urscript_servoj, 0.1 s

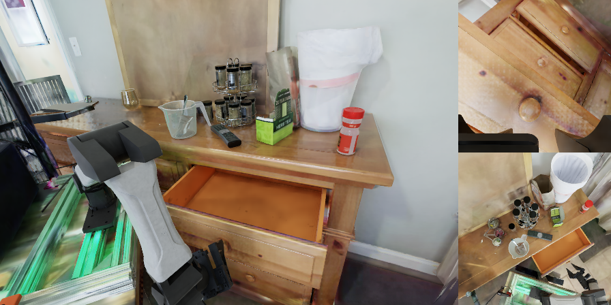R joints -62 147 74 -38 -53 24, 257 -173 -161, 60 57 -56, -79 30 -53, 65. Camera 207 -587 340, 25 85 -47, 95 -32 -7
servoj([-1.0830, 2.5702, 1.2912, -0.6624, -0.9182, 0.4124])
rq_move(32)

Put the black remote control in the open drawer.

servoj([-1.0655, 2.4898, 1.3043, -0.8336, -0.8773, 0.1011])
rq_move(34)
